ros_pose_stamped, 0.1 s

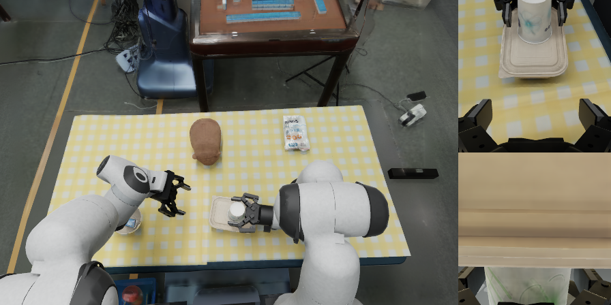R 363 -65 104, 21 98 -3, -98 21 1, 85. L 400 99 153, -14 -63 -77, -98 22 0, 85. Camera 79 -49 1147, 45 -2 -89, -7 -100 -1
right_pose: {position: {x: 0.3629, y: -0.0652, z: 0.1041}, orientation: {x: -0.449, y: 0.561, z: 0.438, w: 0.540}}
right_gripper: {position: 0.0850}
left_pose: {position: {x: 0.3997, y: 0.0988, z: 0.1526}, orientation: {x: 0.587, y: -0.734, z: 0.214, w: 0.267}}
left_gripper: {position: 0.0848}

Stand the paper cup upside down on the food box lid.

right_pose: {position: {x: 0.3576, y: -0.0942, z: 0.1072}, orientation: {x: -0.449, y: 0.562, z: 0.436, w: 0.541}}
left_pose: {position: {x: 0.3996, y: 0.0987, z: 0.1526}, orientation: {x: 0.586, y: -0.734, z: 0.214, w: 0.267}}
left_gripper: {position: 0.0846}
